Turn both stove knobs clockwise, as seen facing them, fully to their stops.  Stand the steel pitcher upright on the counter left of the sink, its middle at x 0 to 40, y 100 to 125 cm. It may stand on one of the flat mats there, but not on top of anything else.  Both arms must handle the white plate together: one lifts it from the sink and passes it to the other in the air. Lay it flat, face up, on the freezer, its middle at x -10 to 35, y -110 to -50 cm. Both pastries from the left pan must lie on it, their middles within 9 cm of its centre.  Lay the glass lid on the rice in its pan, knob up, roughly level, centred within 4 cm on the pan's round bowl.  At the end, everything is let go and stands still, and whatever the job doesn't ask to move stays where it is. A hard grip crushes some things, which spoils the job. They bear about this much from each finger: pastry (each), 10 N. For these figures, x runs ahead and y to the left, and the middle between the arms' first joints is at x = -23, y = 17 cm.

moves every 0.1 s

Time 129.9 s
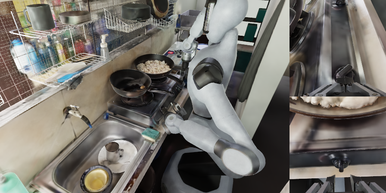C534 R570683562497600497551504586027e610523560 L531695487491540591557577472000e589638351

L498493506
L500494507
L502494507
L503495507
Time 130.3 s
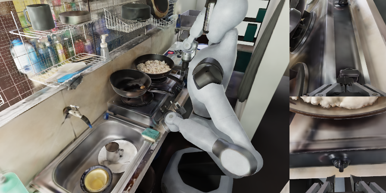C534 R570683562497600497551504586027e610523560 L530693489490540591557577472000e589640352

L503497505
L503498504
L503499502
L503499502
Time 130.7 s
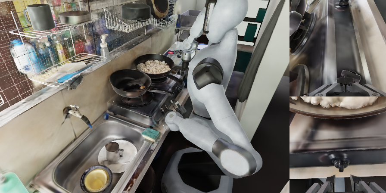C534 R570683562497600497551504586027e610523560 L531693490490540591557577472000e589640352

L503499502
L504500502
L500500500
hold
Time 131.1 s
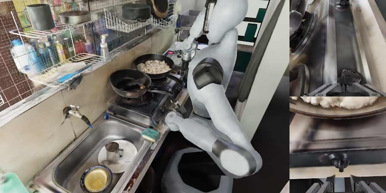C534 R570683562497600497551504586027e610523560 L530693490490540591557577472000e589640352

hold
hold
L502496495
L503492491
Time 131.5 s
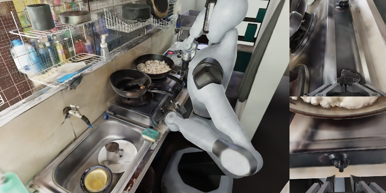C534 R570683562497600497551504586027e610523560 L531692489491540591557577472000e589639351

L501492485
L500495482
L499499482
L500499490
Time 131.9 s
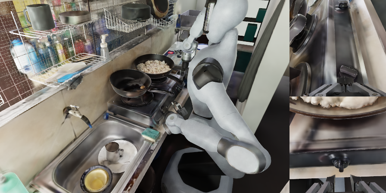C534 R570683562497600497551504586027e610523560 L531690483491540591557577472000e591632349

L500500491
L500499491
L499500491
L499500492
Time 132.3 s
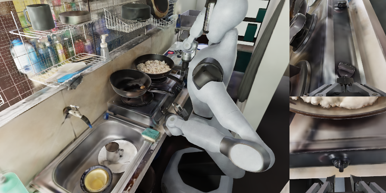C534 R570683562497600497551504586027e610523560 L531690480491540591557577472000e593628348

L500500493
L500500493
L499500493e498488495
L499500493e496487494
